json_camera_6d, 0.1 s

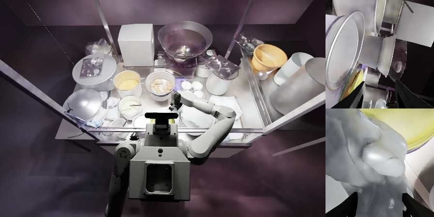R 128 -2 1472, -7 57 82, -77 -55 32, 51. L -262 236 1412, 3 -79 61, -19 -60 -77, 38. Camera 1553, -2 -49 -87
{"right": {"position": [0.128, -0.002, 1.472], "rotation": [-0.634, 0.609, -0.477, -0.770, -0.555, 0.316], "gripper": 0.051}, "left": {"position": [-0.262, 0.236, 1.412], "rotation": [-0.981, 0.096, 0.166, -0.190, -0.603, -0.774], "gripper": 0.038}}

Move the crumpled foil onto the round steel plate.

{"right": {"position": [0.095, 0.005, 1.472], "rotation": [-0.603, 0.630, -0.489, -0.795, -0.526, 0.302], "gripper": 0.046}, "left": {"position": [-0.261, 0.236, 1.412], "rotation": [-0.982, 0.096, 0.165, -0.189, -0.604, -0.774], "gripper": 0.038}}
